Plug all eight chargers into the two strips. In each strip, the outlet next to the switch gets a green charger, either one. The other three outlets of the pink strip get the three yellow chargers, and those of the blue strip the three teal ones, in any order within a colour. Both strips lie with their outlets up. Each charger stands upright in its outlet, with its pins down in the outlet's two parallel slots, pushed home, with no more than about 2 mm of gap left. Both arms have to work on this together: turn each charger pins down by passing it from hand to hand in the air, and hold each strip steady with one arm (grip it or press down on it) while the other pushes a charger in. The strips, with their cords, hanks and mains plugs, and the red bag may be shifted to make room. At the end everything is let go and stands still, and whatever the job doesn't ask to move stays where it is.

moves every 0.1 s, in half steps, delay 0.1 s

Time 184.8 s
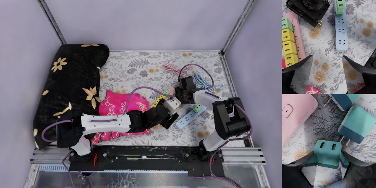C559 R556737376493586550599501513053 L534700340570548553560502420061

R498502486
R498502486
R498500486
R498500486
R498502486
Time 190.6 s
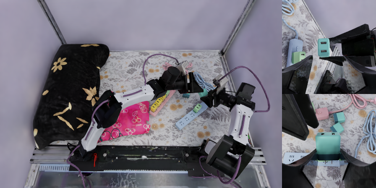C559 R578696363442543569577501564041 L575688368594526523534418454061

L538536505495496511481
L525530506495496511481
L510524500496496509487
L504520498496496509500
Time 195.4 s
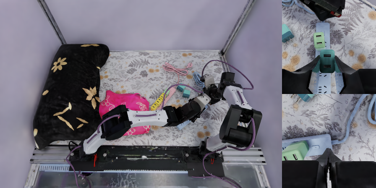C559 R591724369477588540587501549000 L573712350572547552559497420026

R497504498 L482530515504498508490
L482530515503498510490
L481532513501496508490
L482530512501496508490
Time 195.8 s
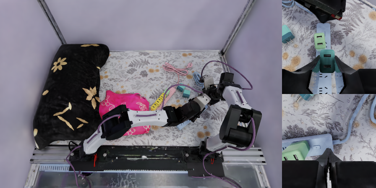C559 R590725369477589540587500549000 L572713350571547552559499420027

L486522510501498506490
L493510507
hold
L503492500
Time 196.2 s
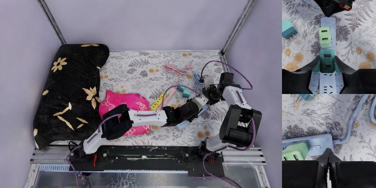C559 R590725369477589540587500549000 L570716352569549553560501420027

L504494498
L502494497
L502496497
L502496497
L502496497
L502496497
L502496497
L502496497
L502496497
L501496498
L501496498
L501496498
L501496498
L501496498
hold
L501496498
R500504500 L502498501
R500508500 L502498504
R498520499 L501502508
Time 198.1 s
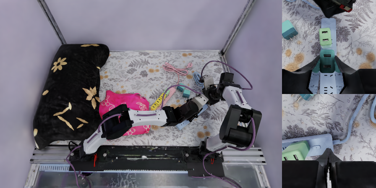C559 R590725368477589540587501549000 L570716352569549553560501420027

R499528502 L504506512499500502490
R500534500499498502500 L504508515
R500536500497500500500 L503508519
R500530500 L503510517
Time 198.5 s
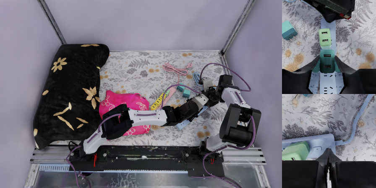C559 R590730367476589538587502549000 L570715352570549553560500420027

R501522498497500500500 L502512514
R500524493 L503512510
R500526490493500500500 L503510507
R500524490493500500500 L501510508
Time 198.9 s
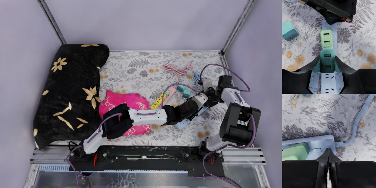C559 R590730368477589539587502549000 L571716353570549553560500420027

R500526490493500500500 L501510508
R500524490494500501500 L500510507
R500524490494500501500 L498508506
R500526490493500500500 L498504503
R500526490493500500500
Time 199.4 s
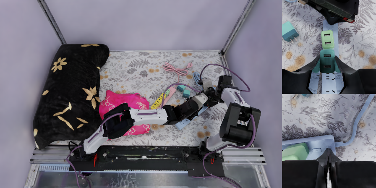C559 R590730368477589539587502549000 L571717354569549553561501420027

R500524490494500501500
R500524490494500501500
R500524490493500500500
R500524490493500500500
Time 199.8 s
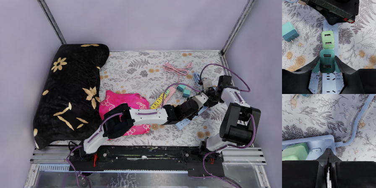C559 R590730368477589539587502549000 L571717354569549553560501420027

R500526490493500500500
R500524490494500501500
R501524491494500501500 L501500498
R500526490493500500500 L503502500
R500526490493500500500 L504504501
R500524490494500501500 L506508502
R500524490494500501500 L509510501
R500524490493500500500 L509512501
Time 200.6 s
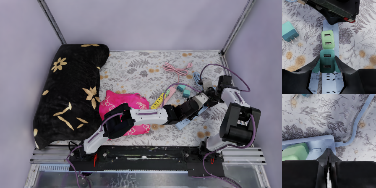C559 R590730368477589539587502549000 L571718354569550553560501420027

R500524490493500500500 L507512500
R500526490493500500500 L504510501
R500524490494500501500 L503512500
R501524491494500501500 L501518498
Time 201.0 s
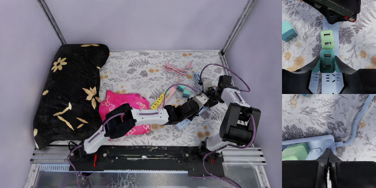C559 R590730368477589539587502549000 L572719355568550553560501420027

R500526490493500500500 L495536497498500503490
R500524490494500501500 L487552494496500509490
R500524490493500500500 L472580488492502519490
R500524490493500500500 L457602482491502528490
